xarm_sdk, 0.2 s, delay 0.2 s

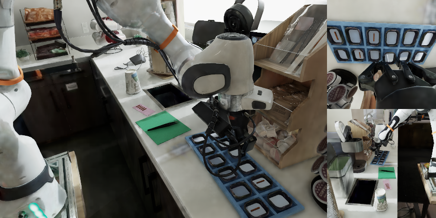R 577 -189 31, 14 -2 -99, 13 99 0, 41. Camera 193 -551 468, 34 80 -49, 89 -44 -9
arm.set_servo_cartesian([577.1, -189.3, 31.2, -179.8, 7.9, 172.6])
arm.set_gripper_position(397)

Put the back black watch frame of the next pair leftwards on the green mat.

arm.set_servo_cartesian([560.8, -145.3, 61.8, -180.1, 7.0, 172.5])
arm.set_gripper_position(12)
